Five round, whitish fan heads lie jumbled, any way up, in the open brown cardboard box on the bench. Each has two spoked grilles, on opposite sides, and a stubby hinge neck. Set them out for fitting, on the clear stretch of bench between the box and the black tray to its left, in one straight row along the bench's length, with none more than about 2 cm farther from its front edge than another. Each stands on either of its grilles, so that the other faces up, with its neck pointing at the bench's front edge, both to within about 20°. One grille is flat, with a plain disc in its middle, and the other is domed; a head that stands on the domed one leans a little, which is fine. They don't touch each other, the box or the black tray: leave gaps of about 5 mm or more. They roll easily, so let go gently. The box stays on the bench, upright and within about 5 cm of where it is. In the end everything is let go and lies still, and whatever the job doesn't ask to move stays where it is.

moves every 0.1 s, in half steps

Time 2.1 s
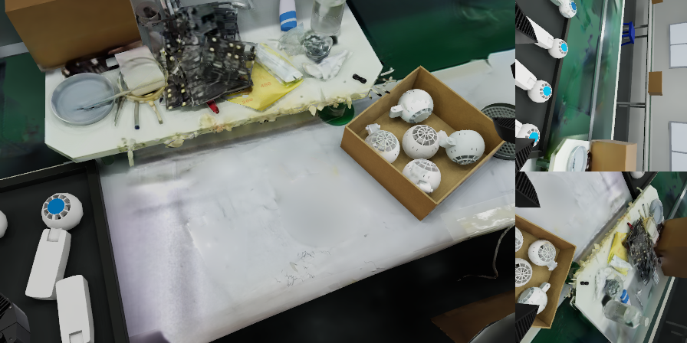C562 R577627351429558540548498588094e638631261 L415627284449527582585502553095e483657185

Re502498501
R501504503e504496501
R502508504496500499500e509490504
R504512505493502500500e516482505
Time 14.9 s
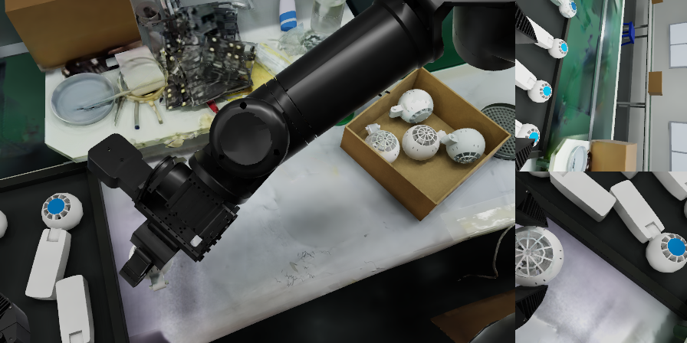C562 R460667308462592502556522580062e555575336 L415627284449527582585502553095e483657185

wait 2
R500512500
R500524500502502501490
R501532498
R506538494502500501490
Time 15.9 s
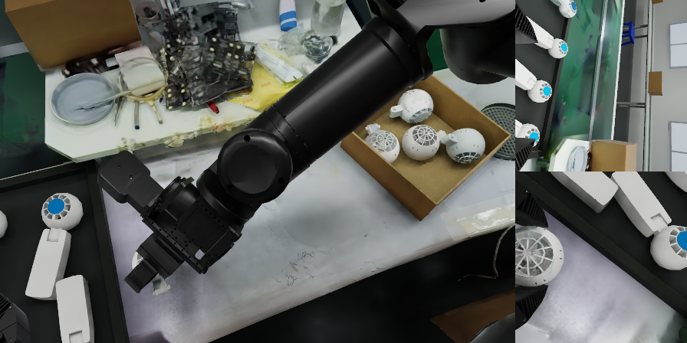C562 R460676308459591505556521580062e554580336 L415627284449527582585502553095e483657185

R505520496
R503516495
R503514495
R505512496
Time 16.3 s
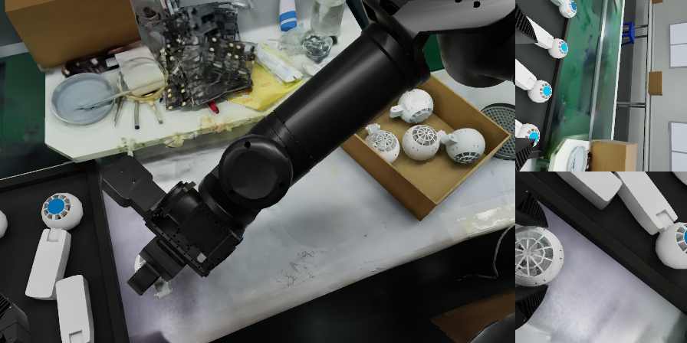C562 R460677308459591505556521580062e554581336 L415627284449527582585502553095e483657185

R504508498500502500514
R504508498500502500508
R505508496498500499506
R505508496
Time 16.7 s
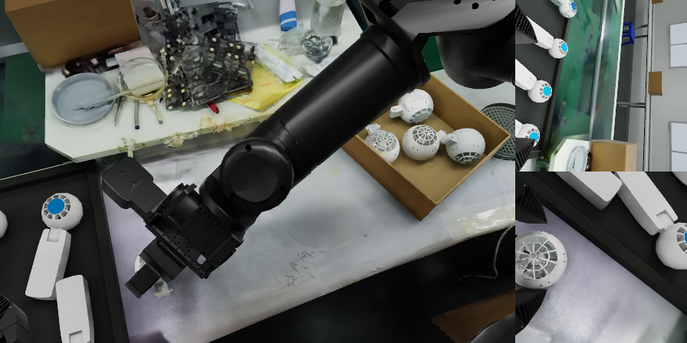C562 R460678308458591505556521580069e554582336 L415627284449527582585502553095e483657185

R504506498
R503504499
hold
R504490501
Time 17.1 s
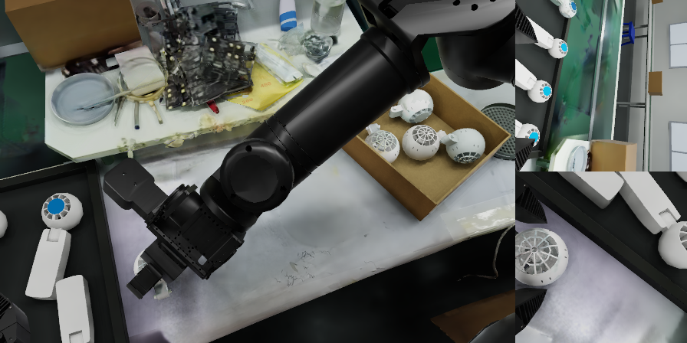C562 R460678308459591505556521580069e554582336 L415627284449527582585502553095e483657185

R507478500
R506468499
R502460501
R502462501
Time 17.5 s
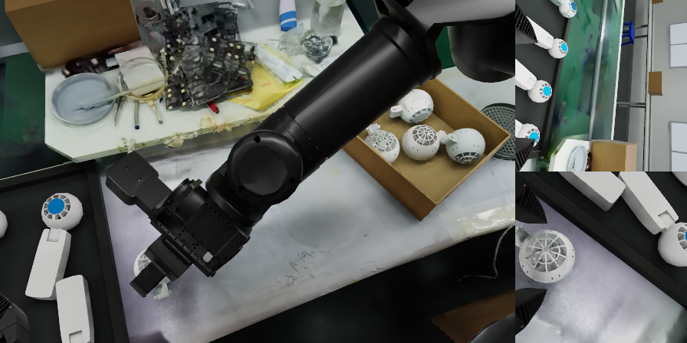C562 R462674307460591505557521580069e556580337 L415627284449527582585502553095e483657185

R502462501
R502462501
R502466501
R499478502
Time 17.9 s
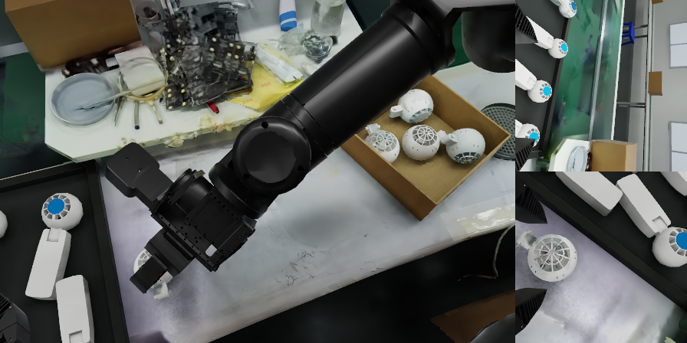C562 R464669307459591505557521580069e558577337 L415627284449527582585502553095e483657185

R497488501
R497492501
R496492502
R496492502
R496492502
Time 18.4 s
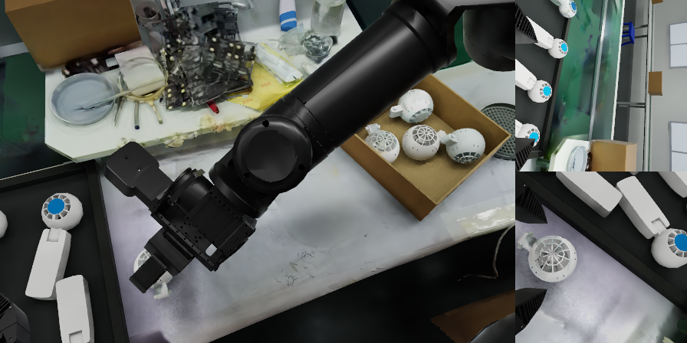C562 R463668307459591505556521580069e559577337 L415627284449527582585502553095e483657185

R498496503
R499498502
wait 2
R501498503499502502500e503502502
R505496510495512504500e520512506
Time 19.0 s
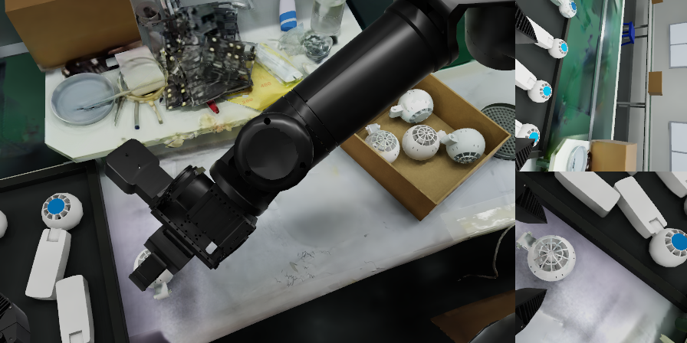C562 R463667308458591505558522579069e561577338 L415627284449527582585502553095e483657185

R512494522490524508500e544528512
R527496532485534509500e568544516
R546496547481544511500e588552515
R563494565480554513500e609552509
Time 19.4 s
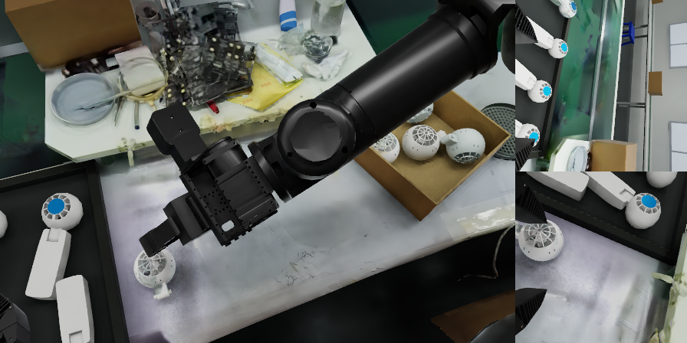C562 R469664318452588509574535557069e575584340 L415627284449527582585502553095e483657185

R586498580481562511500e623552499
R610498591483568508500e631546486
R637500597485572505500e637536473
R660500595489574502500e638520461
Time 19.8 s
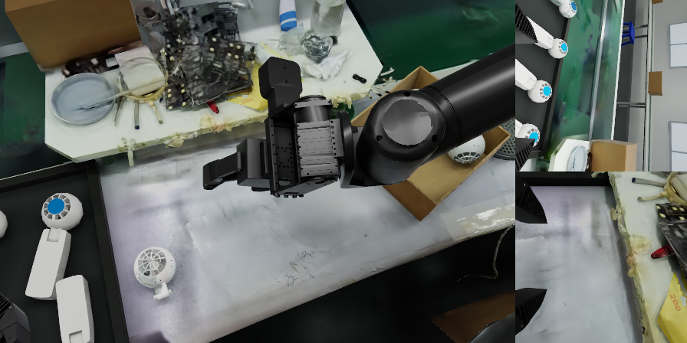C562 R493662340456586524590543510069e602591337 L415627284449527582585502553095e483657185

R678498586492572497500e633504451
R688494571494568494500e622488441
R687486553497564493500e610474438
R678482535501558491500e592464440
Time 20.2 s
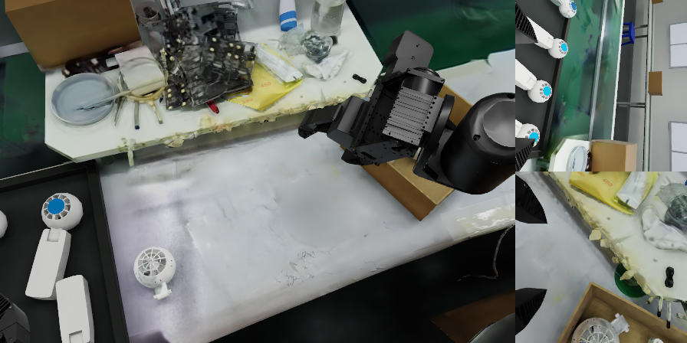C562 R531659355475588540585540465069e626588326 L415627284449527582585502553095e483657185

R656480521502548489500e571460446
R628480509501538491500e555462452
R595484500500528493500e537468465
R555492496501514496500e520478480
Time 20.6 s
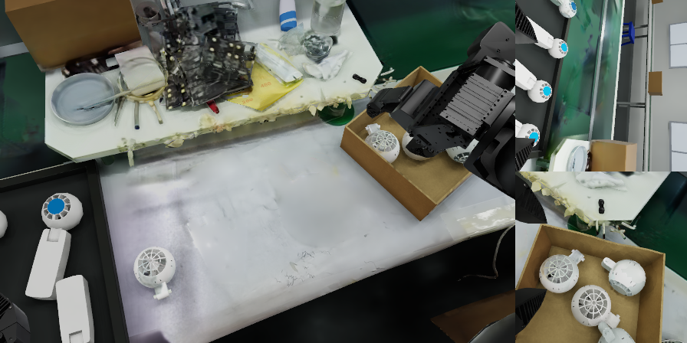C562 R555654358490588547575537446069e636582317 L415627284449527582585502553095e483657185

R522500495e507490493
R508504495
R502504497
R503506495
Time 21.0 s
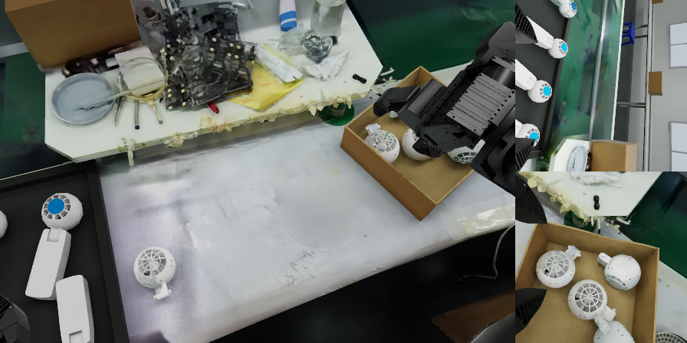C562 R556654358491588547575537445069e637580316 L415627284449527582585502553095e483657185

R503506495
R502506497
R503504499
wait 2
R500514500501500498500
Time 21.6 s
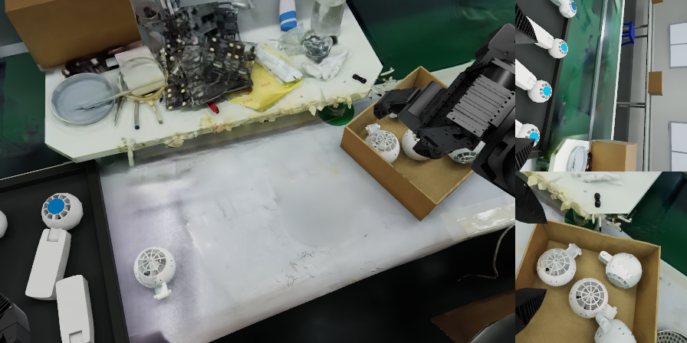C562 R556654358491588547575537445069e637581316 L415627284449527582585502553095e483657185

R499524502
R499534497498500496500
R502532501
R500528500499500497500
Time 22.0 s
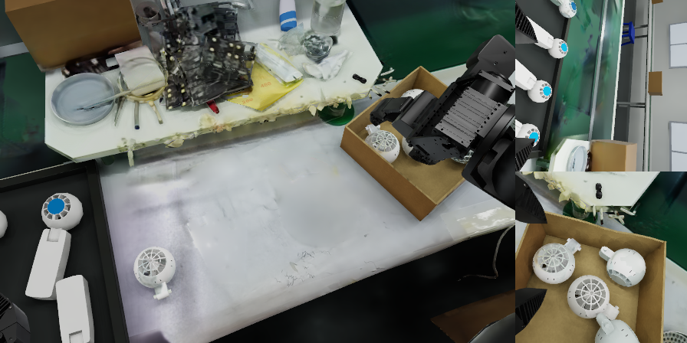C562 R556660358493588547576535445069e635583318 L415627284449527582585502553095e483657185

R499526502
R498530499499500497500
R500532500
R500534500501500496500
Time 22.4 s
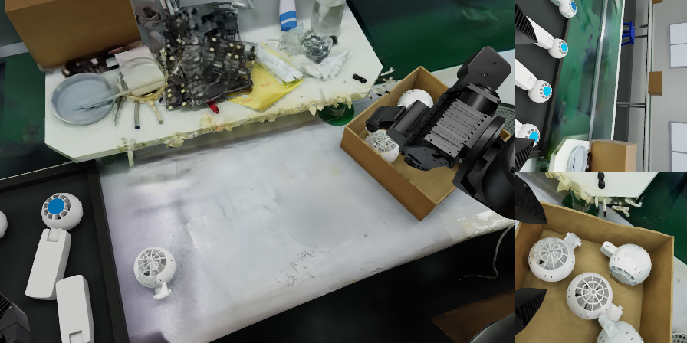C562 R556666359494588548576535445069e633586320 L415627284449527582585502553095e483657185

R501528503
R499528504
R499526509
R498528511
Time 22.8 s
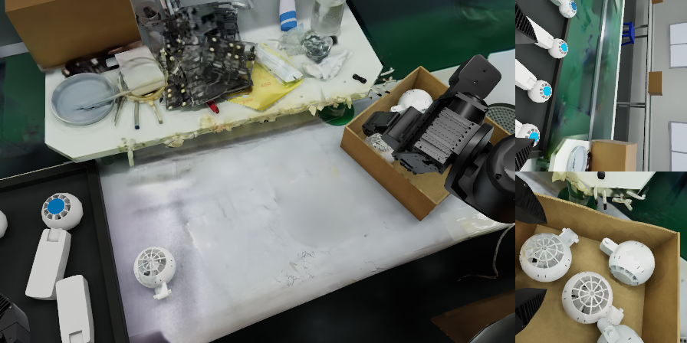C562 R556671360495588548576534445069e631589322 L415627284449527582585502553095e483657185

R500528512
R500528512
R500528512
R497528512
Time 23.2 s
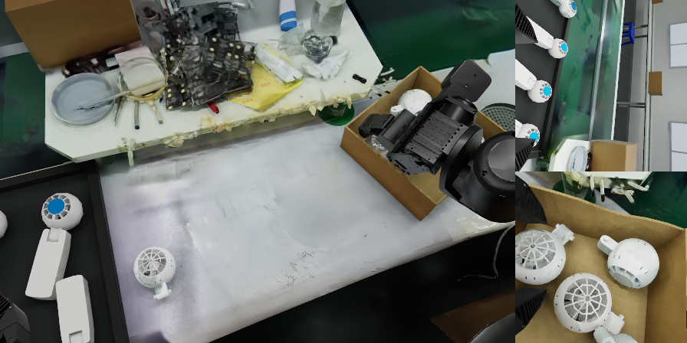C562 R556676363495588548576534445069e630591322 L415627284449527582585502553095e483657185

R499520509
R499514504
R499512502
R497508501500498500483
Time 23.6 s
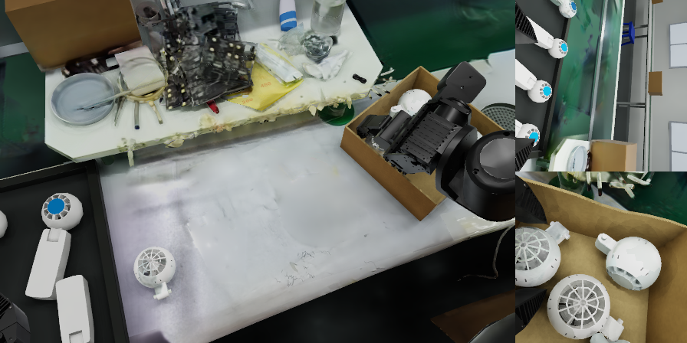C562 R556678364495588548577534445068e629592323 L415627284449527582585502553095e483657185

R498504499500498500483
R499502497498500499486
R501502498498500499491
R500502500500500500491
